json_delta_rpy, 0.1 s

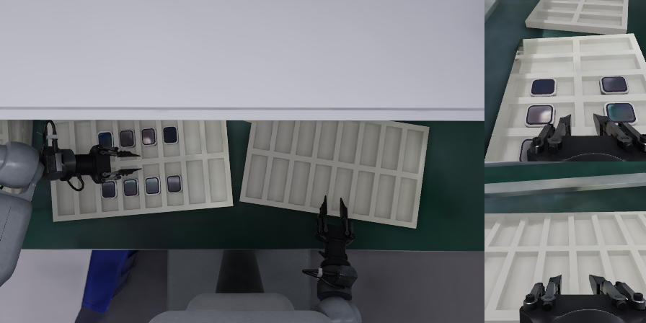R 241 -242 52, 81 -12 -57, -15 -99 0, 41. L 339 265 58, 7 -70 -71, -100 -10 0, 33. Camera 293 6 1058, 5 -1 -100, 0 -100 1

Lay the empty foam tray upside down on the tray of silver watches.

{"right": {"position": {"x": 6.6, "y": 0.5, "z": -6.2}, "rotation": {"roll": 0.0, "pitch": 0.0, "yaw": 0.4}, "grip": 0.45}, "left": {"position": {"x": 1.3, "y": -4.8, "z": -7.1}, "grip": 0.35}}
